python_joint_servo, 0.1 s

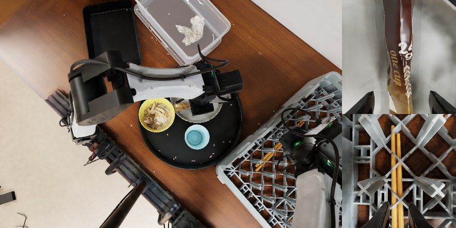R joints -1 104 68 -29 3 6, 423 -260 84, 43 -5 -90, -12 -99 -1, 19. L joints -32 116 79 -49 -1 3, 322 43 34, 5 -3 -100, -58 -81 0, 52. Camera 149 6 769, 11 11 -99, 67 -74 -1
right.servo_j([-0.017, 1.819, 1.190, -0.504, 0.049, 0.110])
right.gripper.move(0.019)
left.servo_j([-0.555, 2.029, 1.373, -0.850, -0.014, 0.054])
left.gripper.move(0.052)

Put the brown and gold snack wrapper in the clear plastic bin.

right.servo_j([-0.024, 1.818, 1.193, -0.509, 0.050, 0.112])
right.gripper.move(0.026)
left.servo_j([-0.553, 2.041, 1.350, -0.824, -0.019, 0.060])
